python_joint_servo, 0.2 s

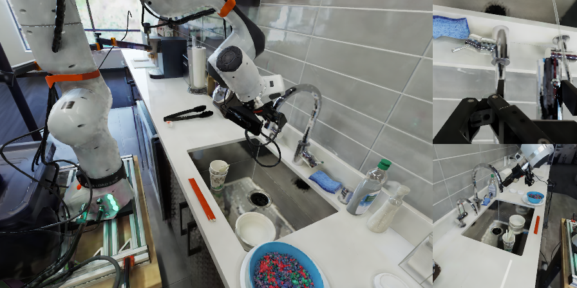R joints -9 -4 7 -140 91 167 -103, 582 -52 424, 69 19 -70, -24 97 2, 66. Camera 105 -601 774, 35 76 -55, 92 -39 5
arm.servo_j([-0.161, -0.070, 0.116, -2.435, 1.590, 2.917, -1.793])
arm.gripper.move(0.066)

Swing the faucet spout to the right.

arm.servo_j([-0.236, -0.046, 0.036, -2.400, 1.405, 2.767, -1.798])
arm.gripper.move(0.065)
